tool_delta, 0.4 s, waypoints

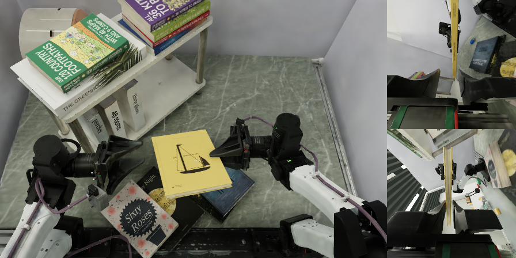R 80 706 347, -100 4 -1, 4 91 -41, 13. L -108 693 342, 100 -2 2, 3 92 -38, 46. Camera 957, 3 86 52, 100 -4 0

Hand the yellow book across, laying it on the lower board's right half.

R489499499505502498487 L498510506497504499499
